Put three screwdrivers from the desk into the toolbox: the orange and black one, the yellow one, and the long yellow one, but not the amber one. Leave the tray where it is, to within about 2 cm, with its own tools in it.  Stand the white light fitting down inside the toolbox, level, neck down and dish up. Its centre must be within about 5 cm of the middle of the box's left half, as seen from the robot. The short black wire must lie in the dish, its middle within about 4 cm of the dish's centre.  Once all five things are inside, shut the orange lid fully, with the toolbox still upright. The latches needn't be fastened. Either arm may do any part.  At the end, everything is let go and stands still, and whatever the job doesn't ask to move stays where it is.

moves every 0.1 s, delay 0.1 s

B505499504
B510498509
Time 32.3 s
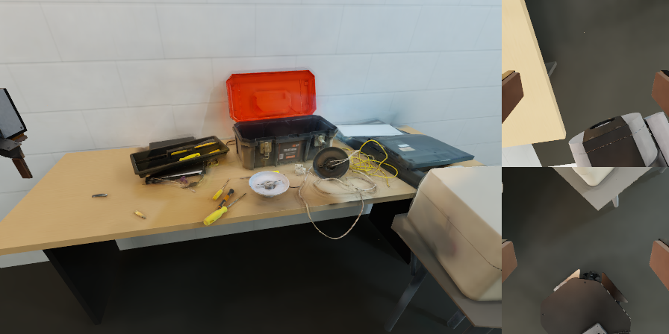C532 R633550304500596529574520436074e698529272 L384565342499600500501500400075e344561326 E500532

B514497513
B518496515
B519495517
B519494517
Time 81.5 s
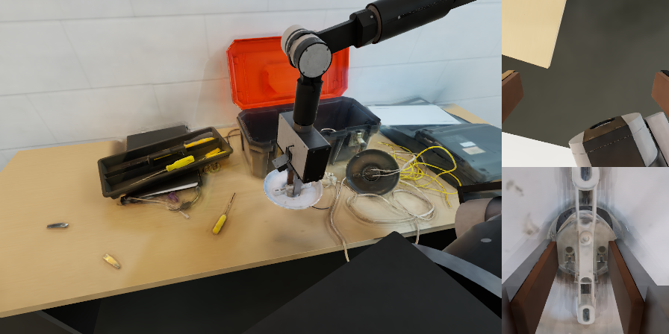C542 R527603351501600500470500595027e604502366 L348569270499600499549500413075e321565237 E470542

R496454530500499501490
R496454531
R496455531500499501490
R496455530500498501490
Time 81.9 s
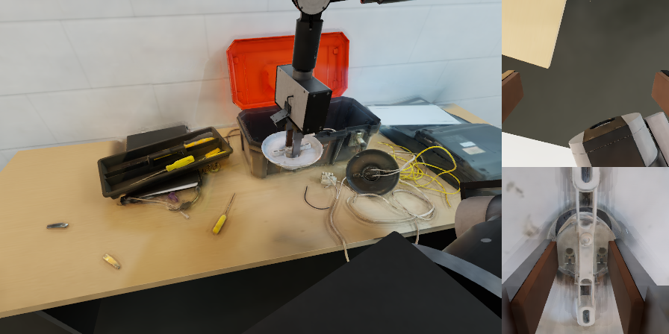C542 R526581366500600500468500595027e608499363 L348569270499600499549500413075e321565237 E470542

R496455530
R497474517
R499494504
hold
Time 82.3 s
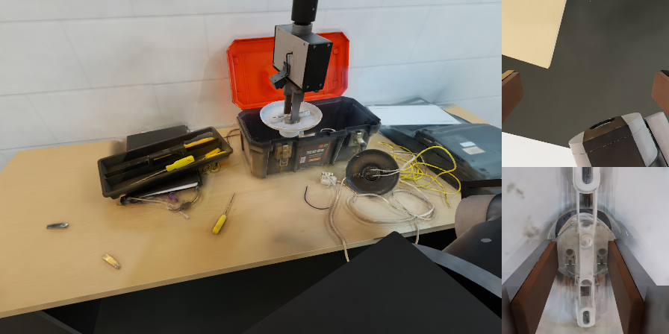C542 R525572372500600500468500595027e608499363 L348569270499600499549500413075e321565237 E470542

hold
R496504511e495504504
R489517539499499501490e488515514
R487533568e481528525
R494546581e478536528
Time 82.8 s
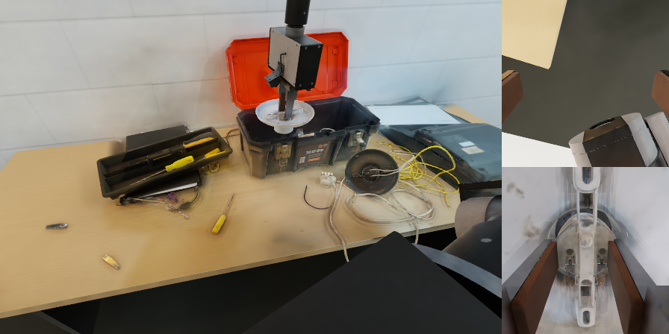C542 R522582393498600500466500594027e603506368 L348569270499600499549500413075e321565237 E470542

R502548575500501499490e481534525
R505536549e487524516
R503516518e494511507
R501503503
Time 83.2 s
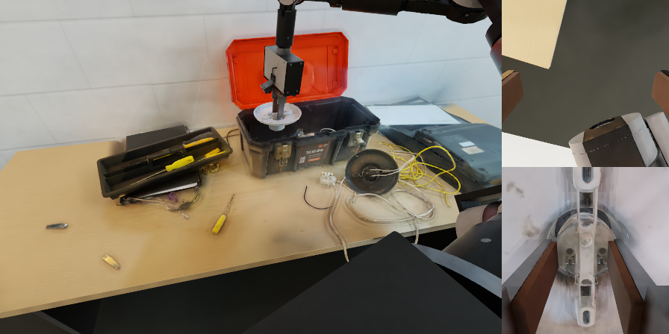C542 R523593410499600500467500594027e599514375 L348569270499600499549500413075e321565237 E470542

hold
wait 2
R500507500
R500513500
R500514500
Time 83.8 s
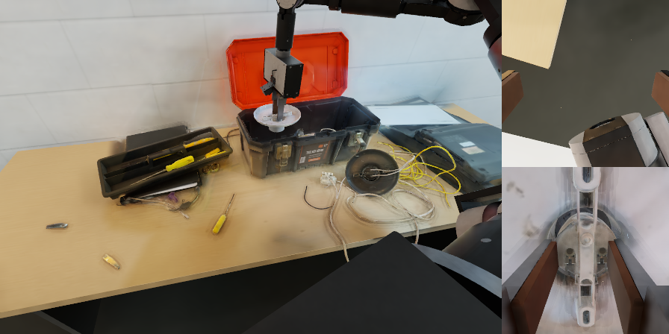C542 R523596410499600500467500594027e599516375 L348569270499600499549500413075e321565237 E470542

R500514500
R501514500
R501514500
R500514500500500499490
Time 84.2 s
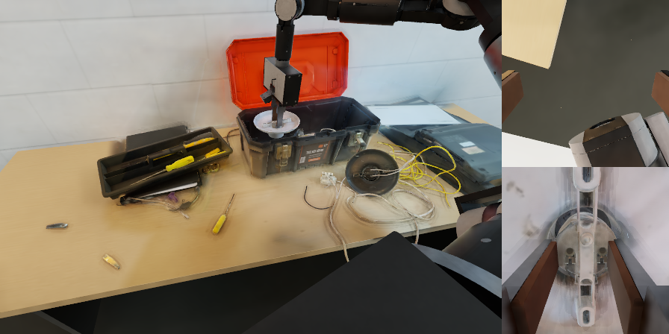C542 R523602410499600500467500594027e599518377 L348569270499600499549500413075e321565237 E470542

R500515500
R500515500
R501514500
R501514500
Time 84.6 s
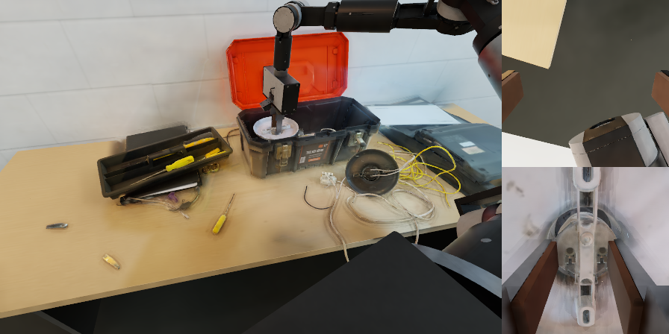C542 R523608410500600500467500594027e599520378 L348569270499600499549500413075e321565237 E470542

R500514499
R500514499
R501514500
R501515500
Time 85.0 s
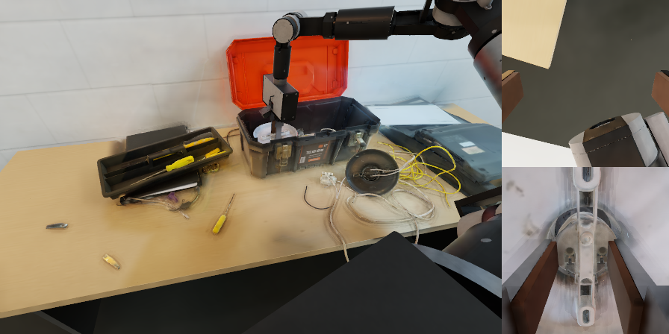C542 R523613410500600500467500594027e599522379 L348569270499600499549500413075e321565237 E470542

R500515500
R500514500
R500514500
R501511500
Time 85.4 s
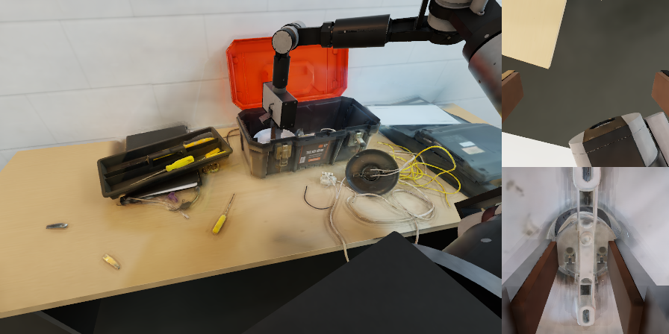C542 R523619410500600500467500594027e598525380 L348569270499600499549500413075e321565237 E470542

R501508500
R500506500
R500506499
R500504499
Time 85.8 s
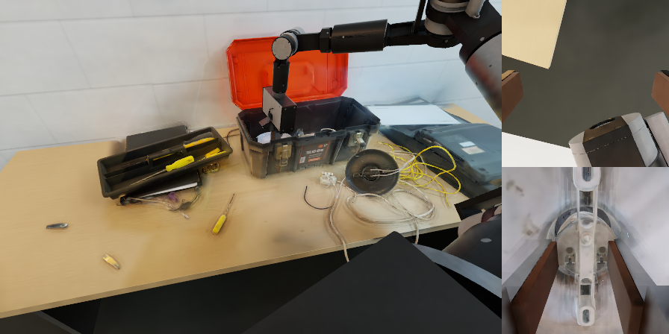C542 R523622410500600500467500594027e598526381 L348569270499600499549500413075e321565237 E470542

R500503500
R500502500500500499518
R501501500500500499518
R501500500500500500511
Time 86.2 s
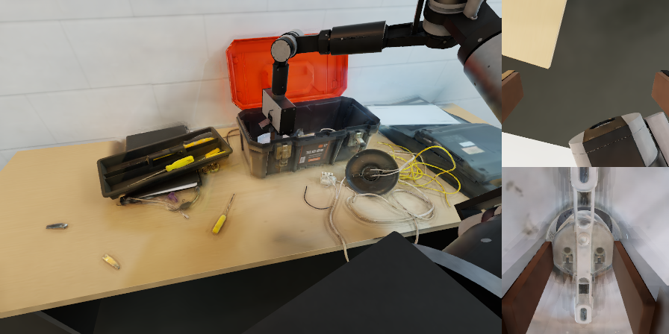C542 R523623410501600500467500594044e598526381 L348569270499600499549500413075e321565237 E470542

hold
hold
hold
R501481497500503500500
R502461494500505500500
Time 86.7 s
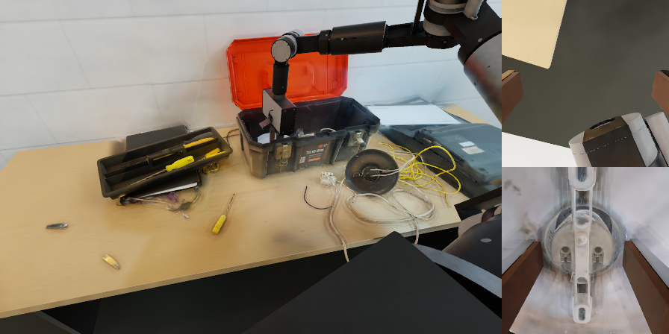C542 R523620410501600500469501595044e599524380 L348569270499600499549500413075e321565237 E470542

R505456487500509500500
R508459481500514501500
R509460480500515501510
R509459480501515500510
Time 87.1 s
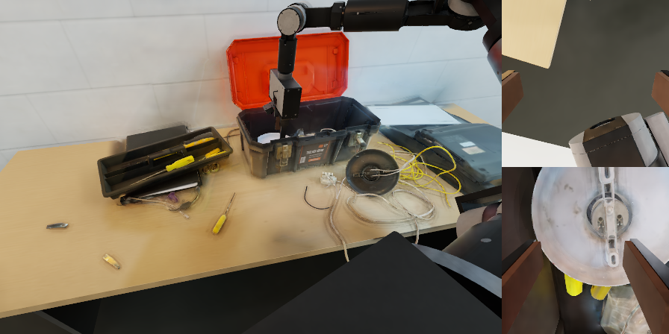C542 R526602402500600499487501599050e603515374 L348569270499600499549500413075e321565237 E470542

R509459480501515500500
R509459479500515500500
R509460479500515500500
R509460480501515500500
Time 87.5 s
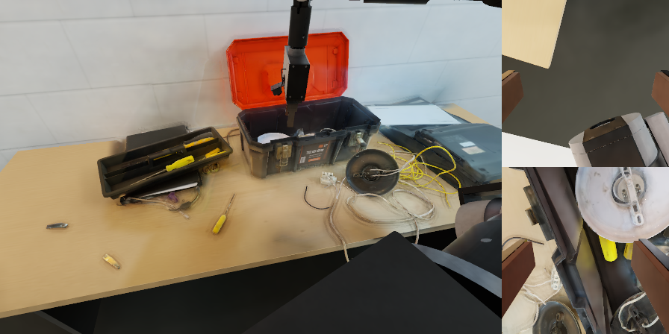C542 R530585393501600499510501599054e608506368 L348569270499600499549500413075e321565237 E470542

R505477489501508500500
R501494498
R500500500
hold
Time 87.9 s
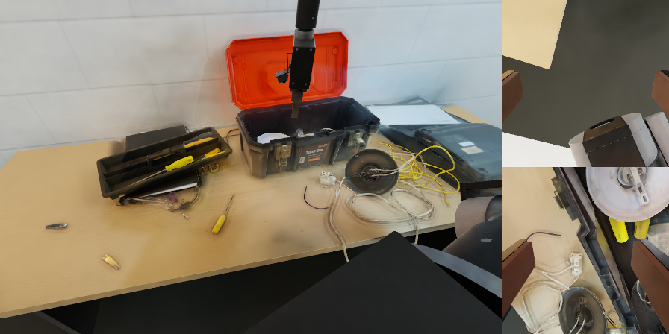C542 R531579390501600500518500598054e610501364 L348569270499600499549500413075e321565237 E470542

hold
R500501499500501500500e501500500
R501504496500504500500e503499499
R502508493501508500500e504497497
R503512489501511500500e506496496
R505515486501513500500e507495495
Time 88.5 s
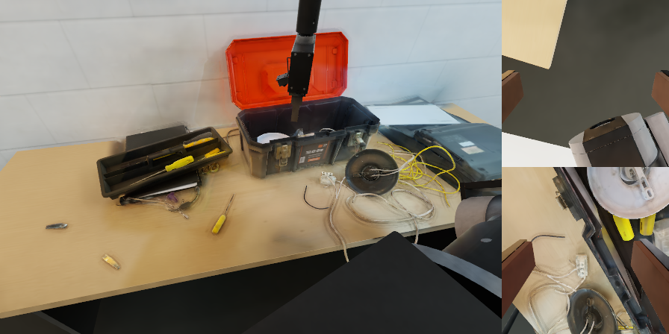C542 R532582387501600501528499596054e611500363 L348569270499600499549500413075e321565237 E470542

R506517483501516500500e508494494
R508519480501518500500e508494493
R510521478501519501500e509494492
R511521477500519501500e510494492
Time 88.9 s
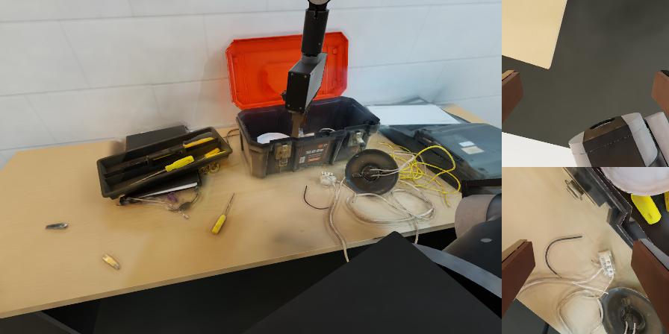C542 R535590379500600502553498585054e614498361 L348569270499600499549500413075e321565237 E470542

R513521476500519500500e508494492
R513520476499519500500e508494492
R513518476499518500500e508495493
R513516478499516500500e507496494
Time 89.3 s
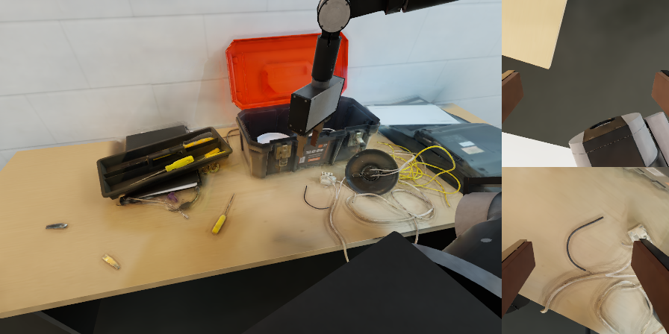C542 R541600368500600501576499565054e618496357 L348569270499600499549500413075e321565237 E470542

R511514482499513500500e506496494
R508510487499509500500e504497496
R505505492499505500500e503499497
R502502497e502500499
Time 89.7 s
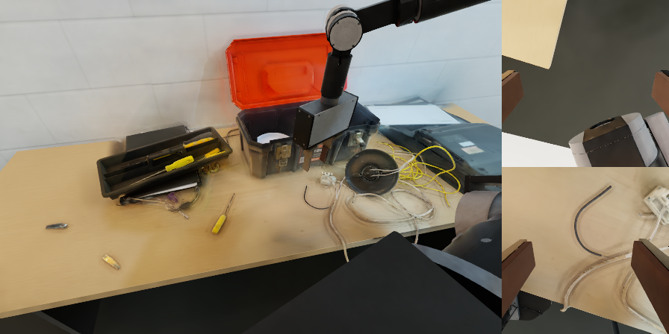C542 R543603363500600500583500556054e619495356 L348569270499600499549500413075e321565237 E470542

hold
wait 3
R500514500e496503504
R500538500e488510514
R501541499e487512516
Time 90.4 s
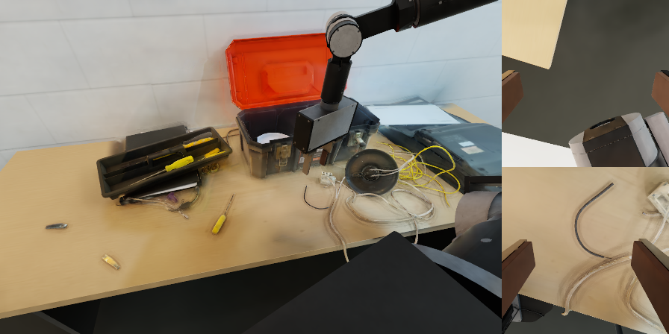C542 R543613363500600500583500555054e617496358 L348569270499600499549500413075e321565237 E470542

R502521498e493506508
R501505499
hold
hold
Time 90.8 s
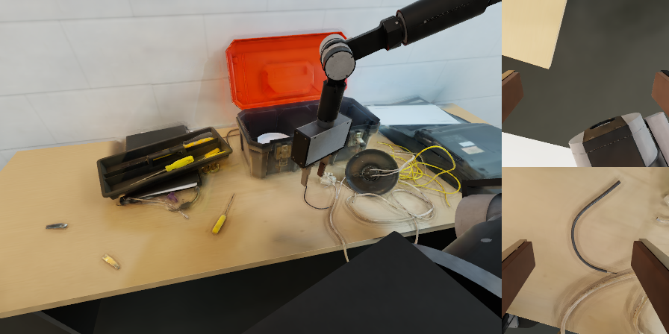C542 R543616363500600500583500555054e613499362 L348569270499600499549500413075e321565237 E470542

hold
R500519497501499500500e491505506
R500554487501496500500e473516519
R503560480499495500500e469519522
R504530487499497499500e484511511
R502506497
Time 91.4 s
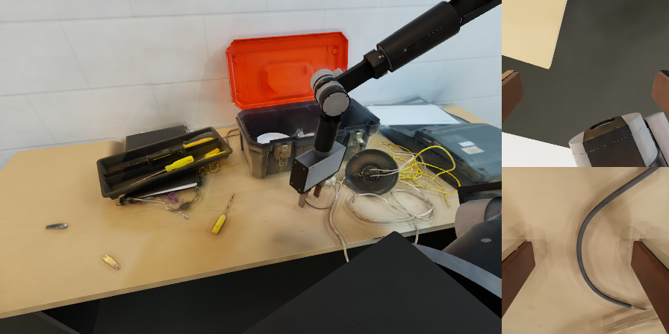C542 R543634358500600500580500559054e607503367 L348569269499600499550500413075e321565237 E470542

hold
hold
hold
R500500500500500500462
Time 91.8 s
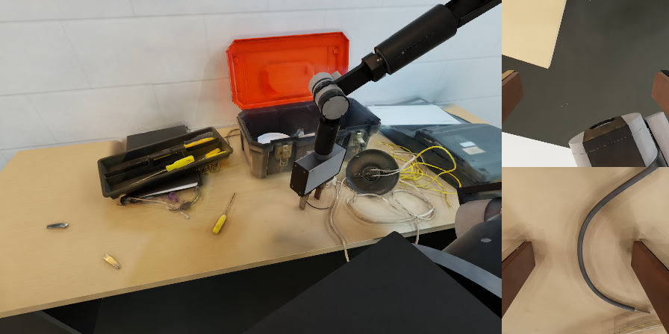C542 R544634358500600500581500559043e606504367 L348569270499600499549500413075e321565237 E470542

R500501500500500500462
R500501500500500500483
R500501500
hold
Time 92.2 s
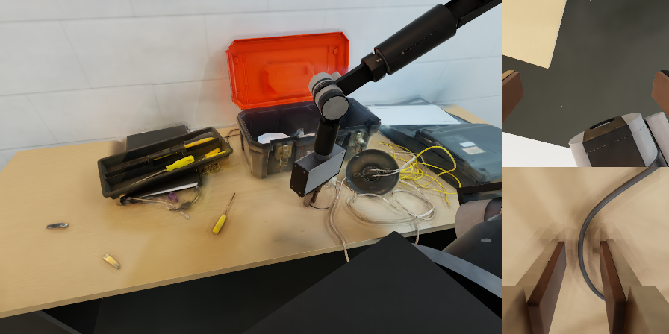C542 R544634358500600500581500559018e606504367 L348569270499600499549500413075e321565237 E470542

R500501500
R500502500
hold
hold
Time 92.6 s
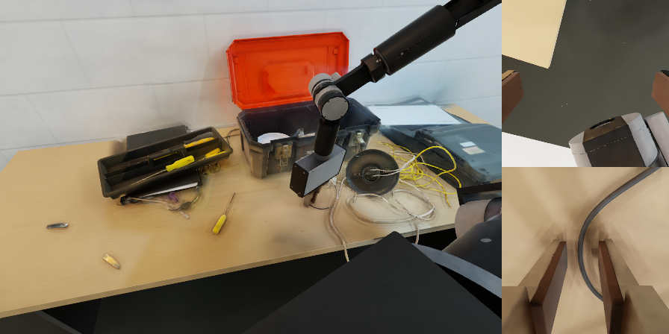C542 R544635358500600500581500559017e606504368 L348569270499600499549500413075e321565237 E470542

R500502500
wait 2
R500501500
R500502500
hold
